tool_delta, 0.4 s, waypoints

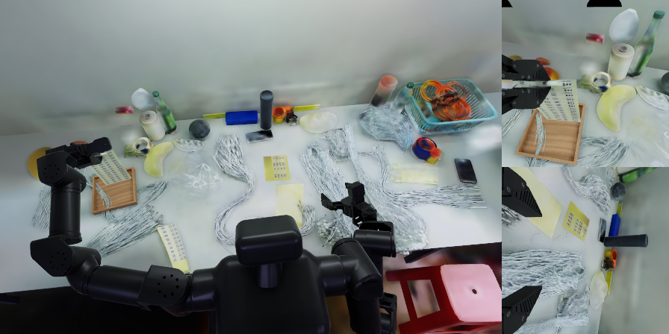R 314 1060 525, -31 57 76, 92 -3 40, 108. L -652 930 622, -22 81 54, 29 59 -76, 9. Camera 1207, -2 86 52, 100 3 0

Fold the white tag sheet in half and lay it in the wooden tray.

L459481527504499499491
